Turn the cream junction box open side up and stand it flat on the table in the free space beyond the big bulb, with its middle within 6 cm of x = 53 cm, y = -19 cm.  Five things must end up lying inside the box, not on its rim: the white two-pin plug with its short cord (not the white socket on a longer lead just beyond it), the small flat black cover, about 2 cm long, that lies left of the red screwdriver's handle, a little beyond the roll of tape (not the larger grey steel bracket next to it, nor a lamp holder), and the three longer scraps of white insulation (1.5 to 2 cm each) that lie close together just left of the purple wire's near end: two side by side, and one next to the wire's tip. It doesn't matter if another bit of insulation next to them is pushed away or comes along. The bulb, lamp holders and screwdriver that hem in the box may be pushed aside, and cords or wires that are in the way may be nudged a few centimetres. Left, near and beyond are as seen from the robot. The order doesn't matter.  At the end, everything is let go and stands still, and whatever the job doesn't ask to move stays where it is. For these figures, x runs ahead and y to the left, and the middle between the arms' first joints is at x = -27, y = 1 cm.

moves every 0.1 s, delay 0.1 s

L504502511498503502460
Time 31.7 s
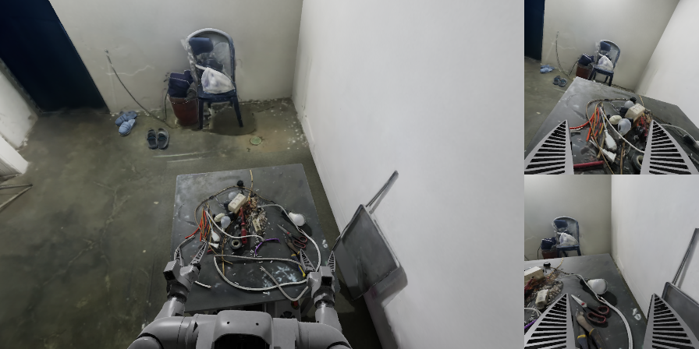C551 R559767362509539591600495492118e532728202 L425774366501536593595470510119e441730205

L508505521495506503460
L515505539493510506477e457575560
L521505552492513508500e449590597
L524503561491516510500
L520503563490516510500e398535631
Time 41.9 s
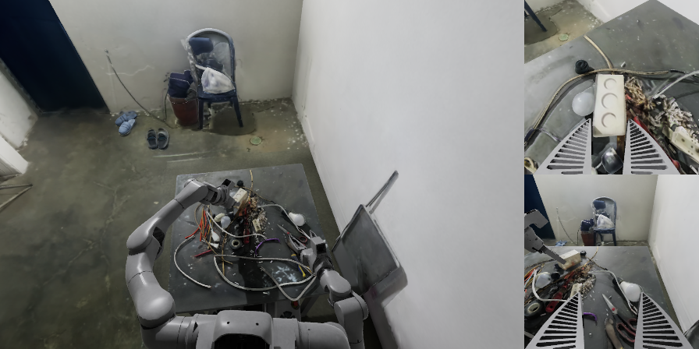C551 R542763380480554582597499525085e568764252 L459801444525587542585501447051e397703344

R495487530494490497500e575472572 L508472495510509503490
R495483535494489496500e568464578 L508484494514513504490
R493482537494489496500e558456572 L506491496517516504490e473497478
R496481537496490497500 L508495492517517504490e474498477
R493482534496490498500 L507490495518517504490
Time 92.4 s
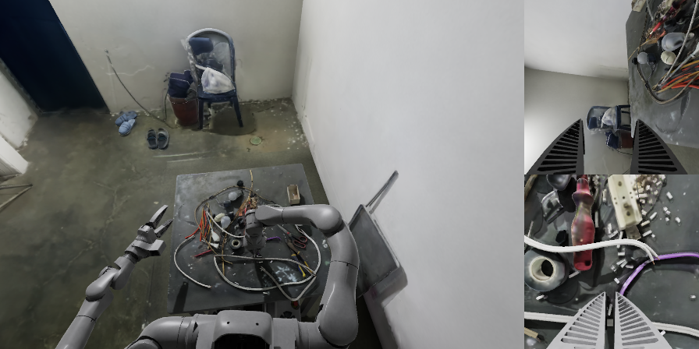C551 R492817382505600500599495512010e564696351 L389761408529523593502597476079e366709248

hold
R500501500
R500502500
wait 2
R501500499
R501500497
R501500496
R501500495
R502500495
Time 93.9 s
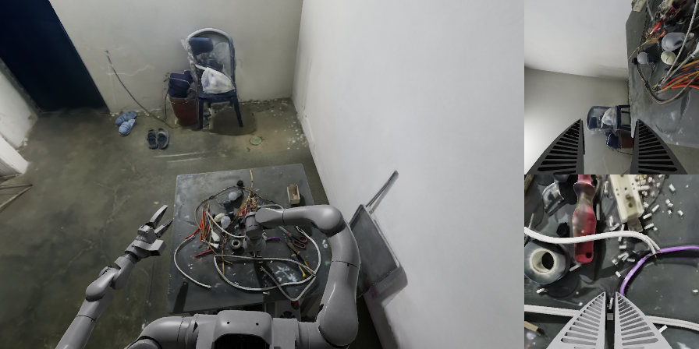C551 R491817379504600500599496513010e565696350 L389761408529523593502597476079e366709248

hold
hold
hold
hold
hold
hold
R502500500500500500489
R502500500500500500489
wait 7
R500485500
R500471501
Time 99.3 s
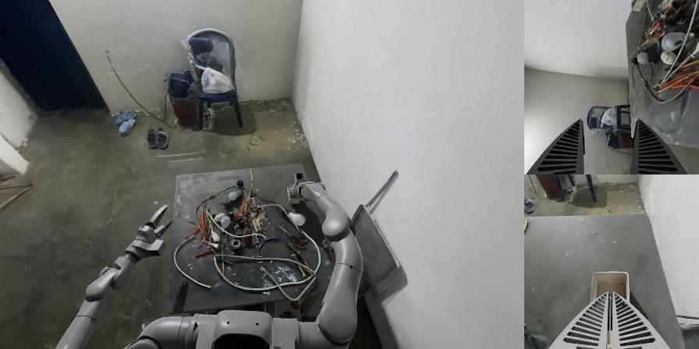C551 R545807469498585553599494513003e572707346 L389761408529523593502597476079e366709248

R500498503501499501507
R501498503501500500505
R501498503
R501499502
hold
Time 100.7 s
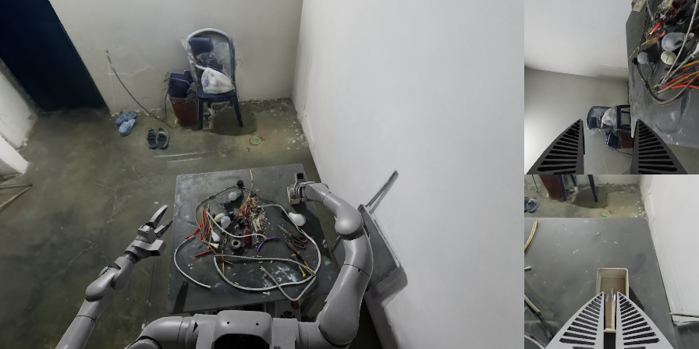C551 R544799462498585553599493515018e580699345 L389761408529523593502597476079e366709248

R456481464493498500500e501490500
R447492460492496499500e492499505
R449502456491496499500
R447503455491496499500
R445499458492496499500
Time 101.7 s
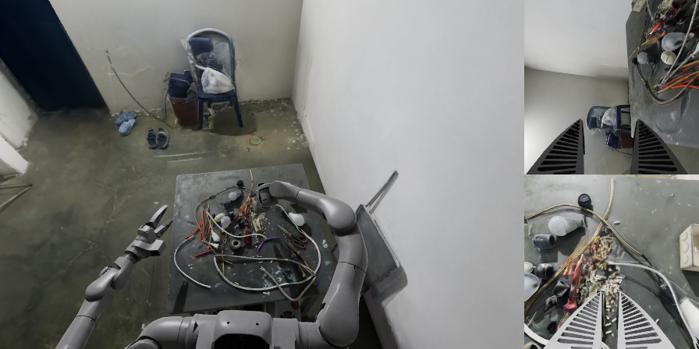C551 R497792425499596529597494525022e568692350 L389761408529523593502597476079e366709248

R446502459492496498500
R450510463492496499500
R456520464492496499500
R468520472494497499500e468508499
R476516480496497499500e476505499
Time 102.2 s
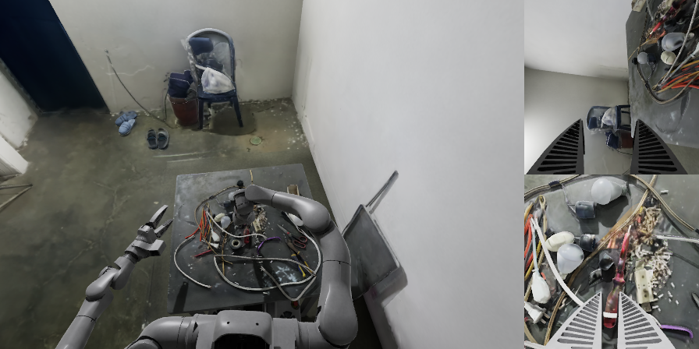C551 R475798408500599517595495530022e551696352 L389761408529523593502597476079e366709248

R489507490
R494502493
R498501495
R499501495
R499501495
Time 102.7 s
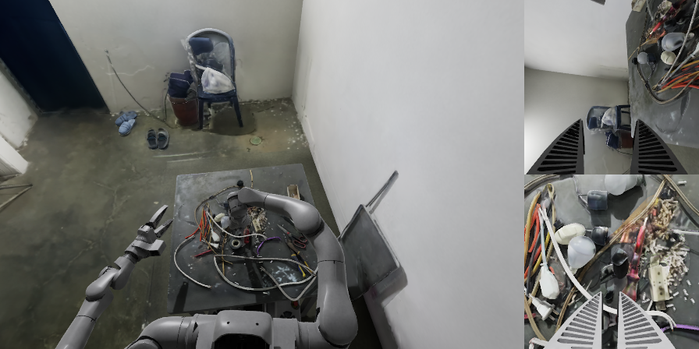C551 R471801406501599515595494532022e545697352 L389761408529523593502597476079e366709248

R499501495
R499500496
R499500497
hold
hold
hold
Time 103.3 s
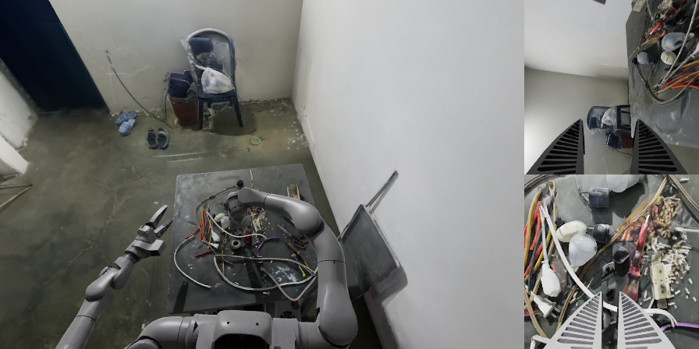C551 R470801404501599514594495532022e545697352 L389761408529523593502597476079e366709248

hold
R499510502
R499521503
R501523503
R501520501
R501517502
R501515502
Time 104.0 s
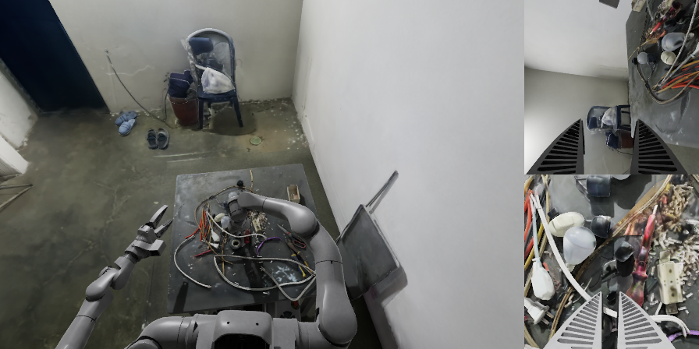C551 R470810404500599513594495533022e543702351 L389761408529523593502597476079e366709248

R501512502
R501510502
R501507503
R501506504
R501504504
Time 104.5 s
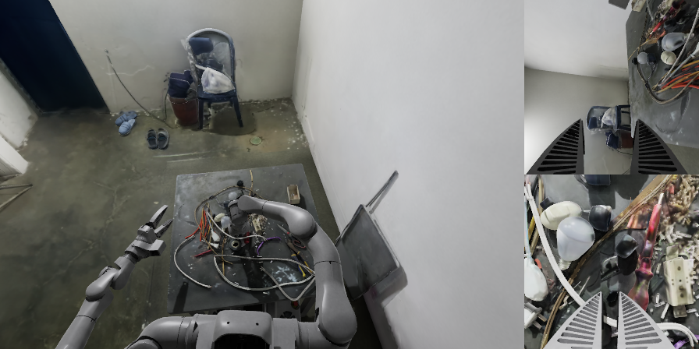C551 R470815403500599513594495533022e543705351 L389761408529523593502597476079e366709248

R501502505
R501500505
R501500505
R501500504
R501500504
R501500503
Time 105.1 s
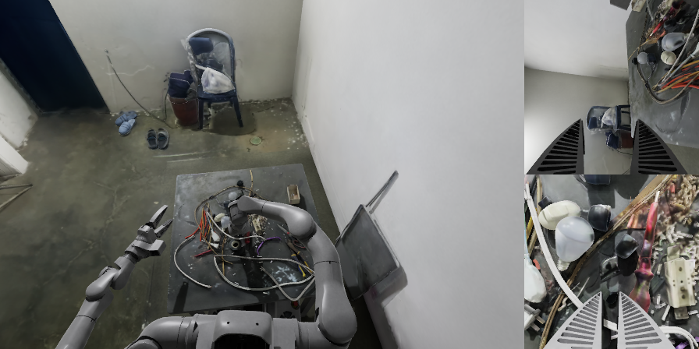C551 R470816404500599514594495533022e542705350 L389761408529523593502597476079e366709248

R501500502
hold
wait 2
R501501501
hold
R501502500
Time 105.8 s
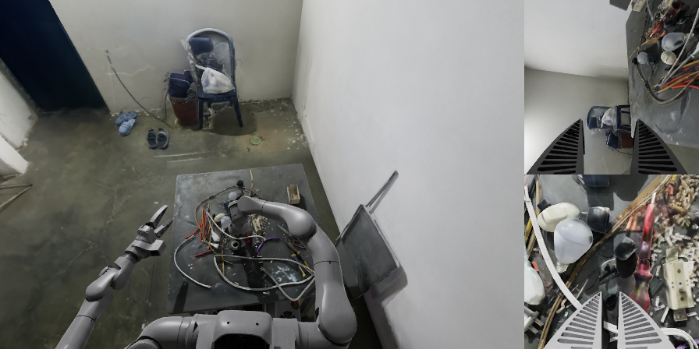C551 R470816404501599514594495533022e542705350 L389761408529523593502597476079e366709248

hold
R500502501
hold
hold
hold
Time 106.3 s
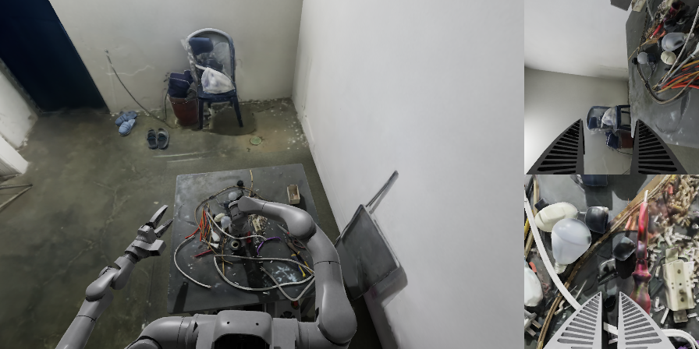C551 R471817405501599514594495532022e542706350 L389761408529523593502597476079e366709248

hold
hold
R500500499
R500501498
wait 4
R500500499499500501478
R500500499499500501478
R501500499500500500490
R500500499500500500490
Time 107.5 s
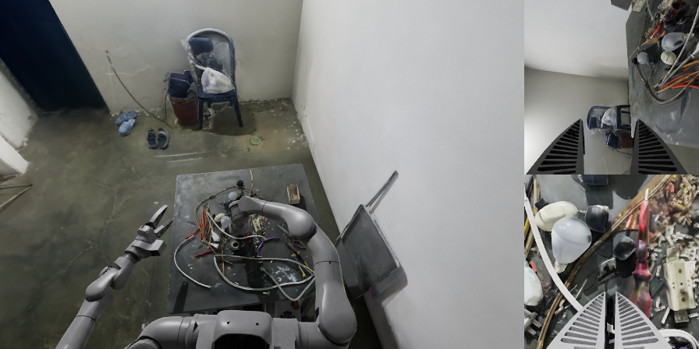C551 R471817404500599514594495533011e543705351 L389761408529523593502597476079e366709248

R500500500500500500490
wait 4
R500487500
R500475500
R504461507501501501490
R509454512502501502490
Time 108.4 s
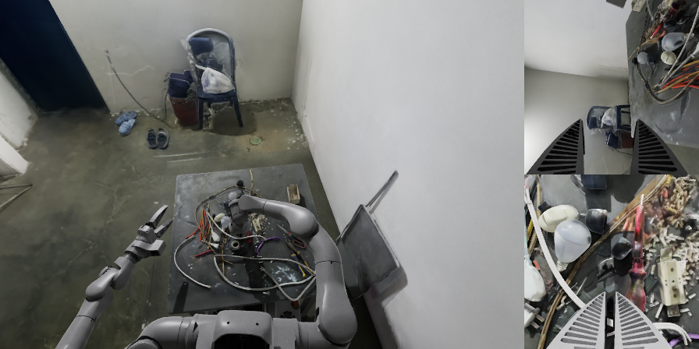C551 R472812404501599514594494533011e545702351 L389761408529523593502597476079e366709248

R522454524505502502490
R531457533507503503490
R539469542509504503490
R542479545509505503490
R545489544508505503490
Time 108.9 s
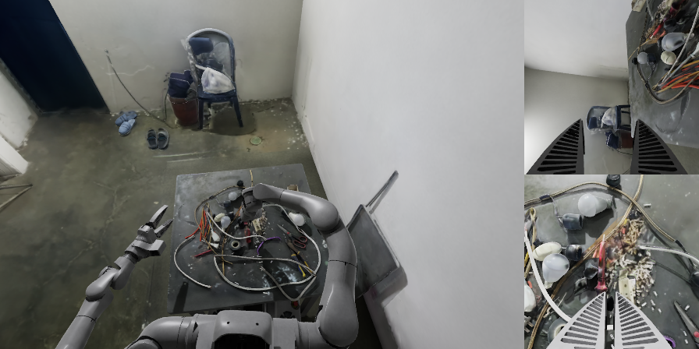C551 R487794418499597525595493529011e560691352 L389761408529523593502597476079e366709248

R546494544508504503490
R546496544507504503490
R546496543507504503490
R548497544508504502490
R548498543508504502490
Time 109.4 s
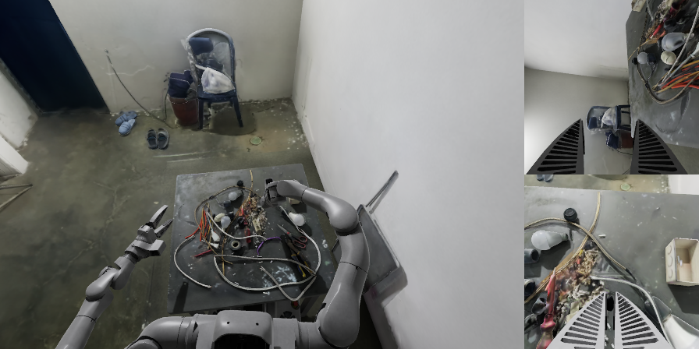C551 R510792439498592538597493523011e573691348 L389761408529523593502597476079e366709248

R547498543507505503490
R547498543507505503490e514516493
R547499542508504503490e511519494
R544503537506504503490
R535509531504503502490
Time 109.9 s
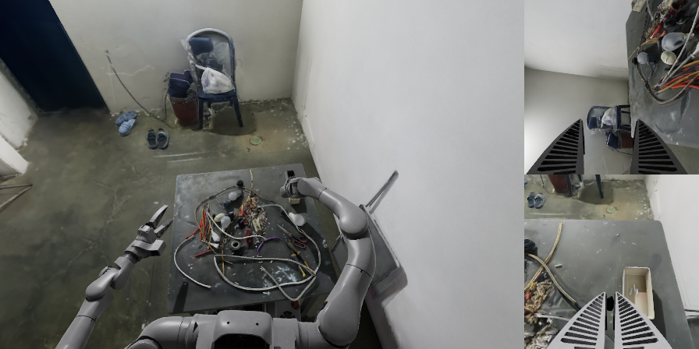C551 R535792459497586550598493516011e580697345 L389761408529523593502597476079e366709248

R525515525503502501490
R516521515
R510521510
R504512505
R500504502
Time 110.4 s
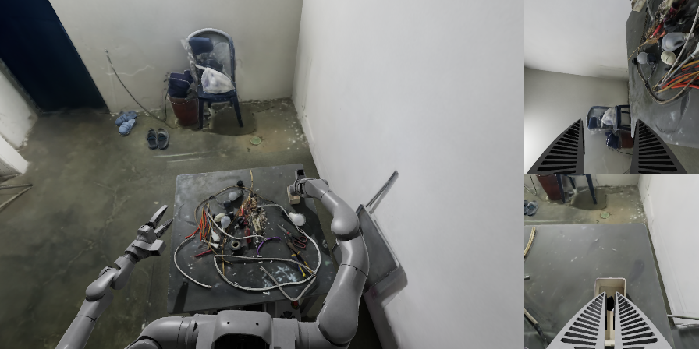C551 R545799468498585553599494514011e576704346 L389761408529523593502597476079e366709248

R499499502
R500498502
R500498502
R500498502
R500499501
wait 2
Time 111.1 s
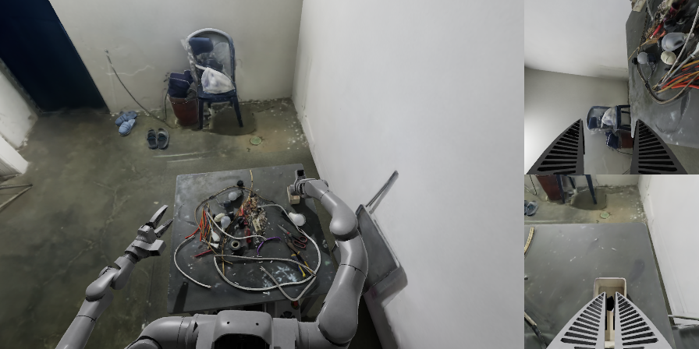C551 R545800469498584554599494514011e575705346 L389761408529523593502597476079e366709248

hold
R499510502
R498520503
R498516501
R499507499
R500501500501500500514
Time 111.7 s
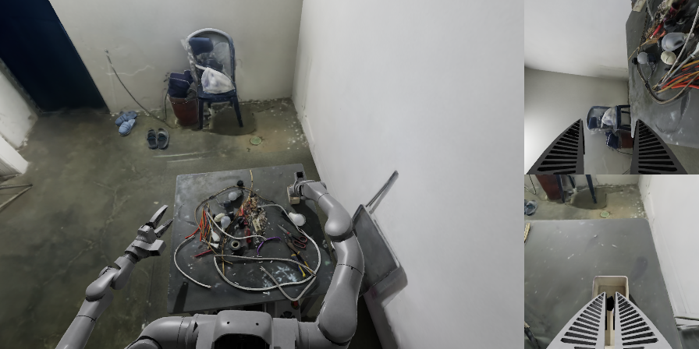C551 R545805470498584554599494513011e573708346 L389761408529523593502597476079e366709248

R500501500501500500508
R502501499500501500506
hold
hold
hold
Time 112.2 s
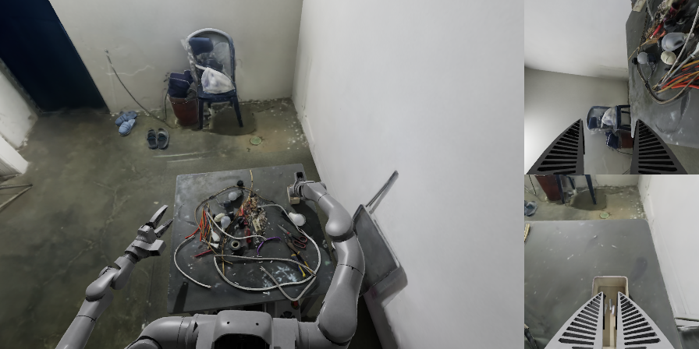C551 R545805470498584554599494513018e573708346 L389761408529523593502597476079e366709248

hold
hold
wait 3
R500489495
R501478488
R493464479500497500518
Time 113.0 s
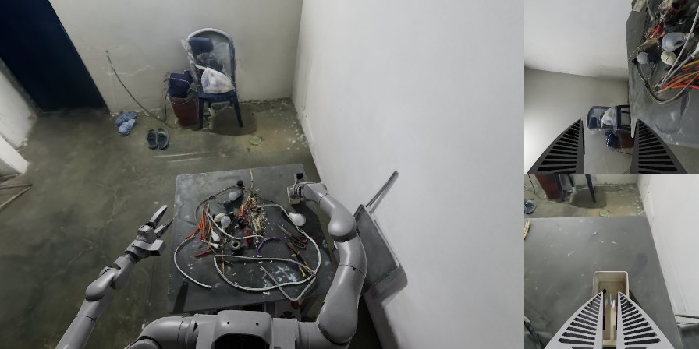C551 R545804467498585553599494513018e576706345 L389761408529523593502597476079e366709248

R485459470500494500518
R470471464499489499510
R459486461498486498500
R455496459498484497500e507499496
R456499459497484497500e503503498
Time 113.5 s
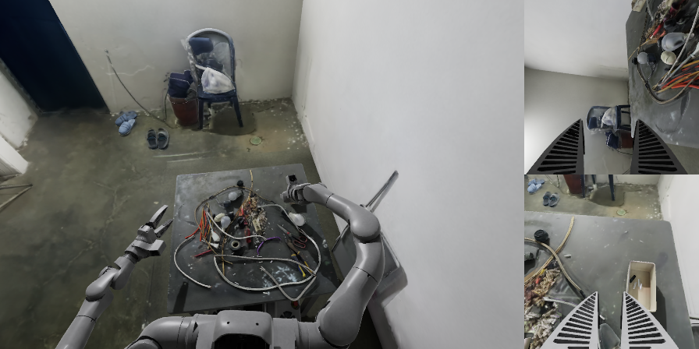C551 R527791448489586550594493532034e588695341 L389761408529523593502597476079e366709248

R455503457496484497500
R455503458497484496500
R452498459498483497500
R451497460498483497500
R451497460498483497500e485502508
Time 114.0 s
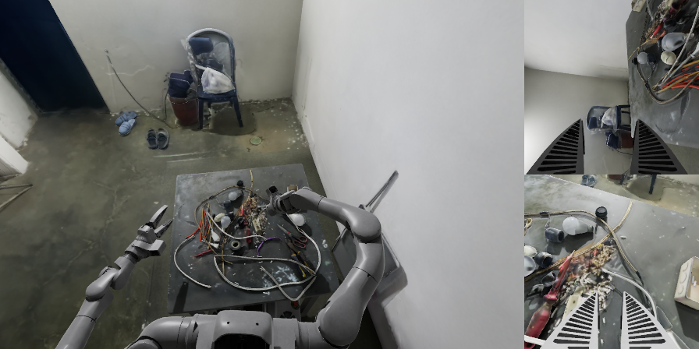C551 R506793429481589542583492555034e586694342 L389761408529523593502597476079e366709248

R450497460498483497500e482505509
R453504456497484497500
R453503457497484497500
R451500458498483497500
R451499459498483497500
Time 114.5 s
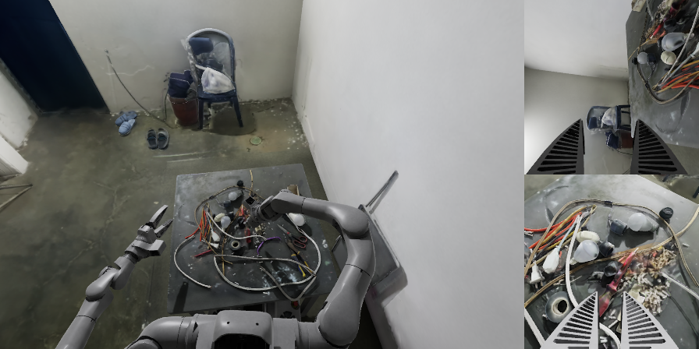C551 R480792408474592531565493576034e576695347 L389761408529523593502597476079e366709248

R450499459498483497500e465505510
R451501460498483497500e461508508
R458515460497484496500
R462522465498484497500
R473521475499488498500
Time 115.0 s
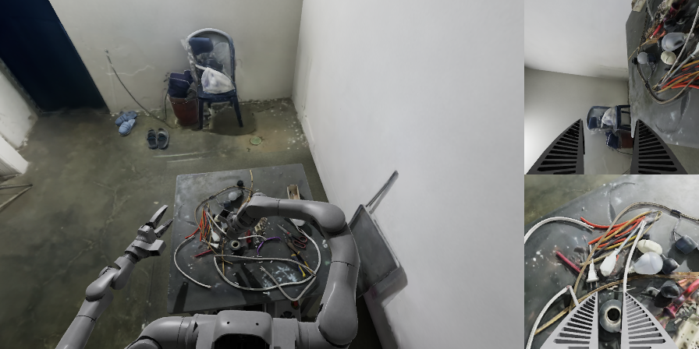C551 R456794389471594519540494591034e560696351 L389761408529523593502597476079e366709248

R485520483499492498500
R495512493499496498500
R500506498
R503503501
R504503501
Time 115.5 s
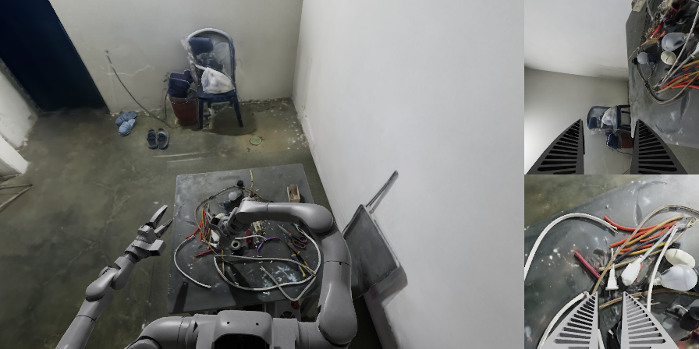C551 R449800383470594515532495595034e552699352 L389761408529523593502597476079e366709248

R504503501
R504503501
R503502500
R502501500
hold
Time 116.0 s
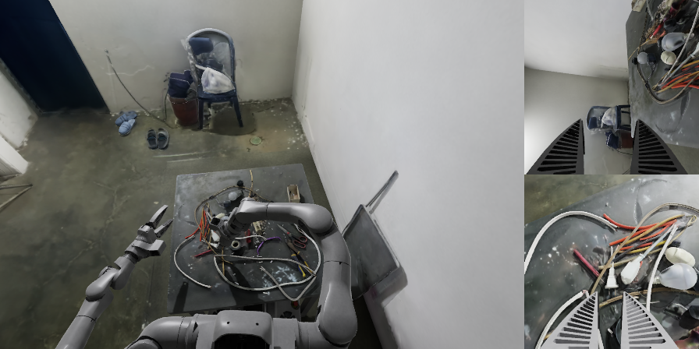C551 R449800383471595515531495595034e551699352 L389761408529523593502597476079e366709248

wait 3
R497510502500502500500
R494520503500503500500
R491521502
R490517502501502500500
R491513502
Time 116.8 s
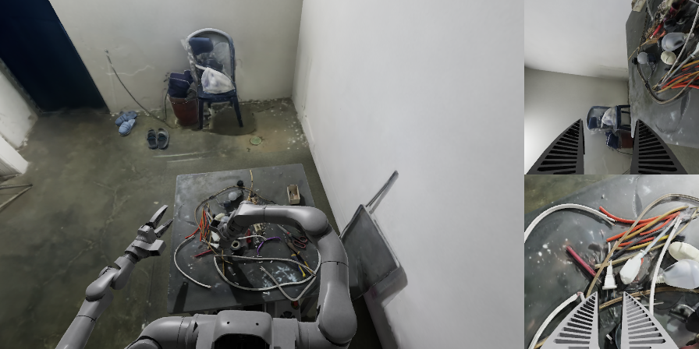C551 R448807384473595516534494594034e549703351 L389761408529523593502597476079e366709248

R492511501
R493509501
R493509501
R493510501
R493510501e496512497
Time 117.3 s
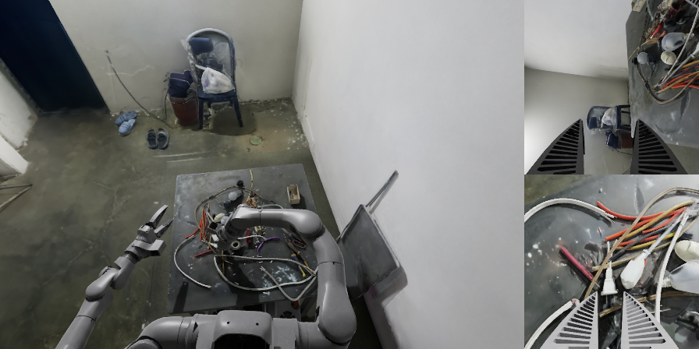C551 R446813385473595516535493594034e546707350 L389761408529523593502597476079e366709248

R494505501e498509497
R495500498
R496498499499500501473
R496498499499500501473
R497497501500500501483
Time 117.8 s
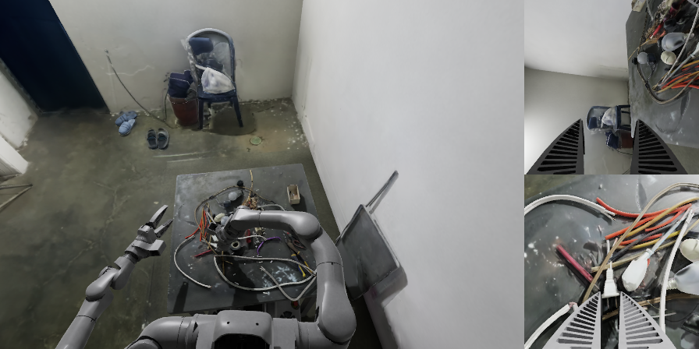C551 R446816385473595516535494594025e544710350 L389761408529523593502597476079e366709248

R497497500500500501483
R497497500500500501483
R498499501
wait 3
R505495498
R512492496
